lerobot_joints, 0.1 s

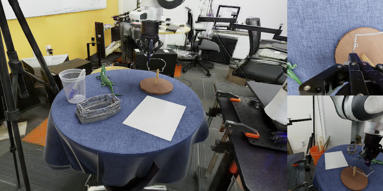R joints -50 23 30 -122 -21 140 -98, 533 -194 122, -2 -2 -100, -100 -3 2, 2. Camera 413 556 378, 15 -84 -52, -98 -21 6
{"j1.pos": -50.0, "j2.pos": 23.5, "j3.pos": 30.3, "j4.pos": -122.3, "j5.pos": -20.9, "j6.pos": 140.0, "j7.pos": -98.3, "grip.pos": 2}

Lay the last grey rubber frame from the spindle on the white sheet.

{"j1.pos": -52.0, "j2.pos": 21.1, "j3.pos": 32.2, "j4.pos": -124.7, "j5.pos": -18.1, "j6.pos": 140.8, "j7.pos": -100.9, "grip.pos": 0}
